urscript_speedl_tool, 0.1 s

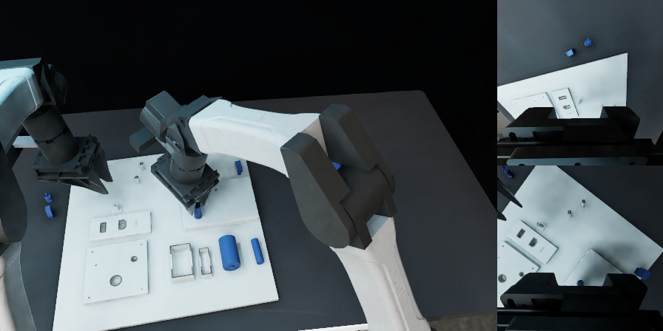R -98 654 457, -23 95 22, 68 -1 73, 28. L -269 613 479, 10 100 -1, 7 0 100, 27. Camera 707, 0 76 65, 100 0 0

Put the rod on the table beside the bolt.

speedl(in_tool([0.001, 0.006, 0.000, 0.00, 0.00, 0.00]), a=5) # right
rq_move(160) # right
speedl(in_tool([0.000, 0.000, 0.000, 0.00, 0.00, 0.00]), a=5) # left
rq_move(164) # left
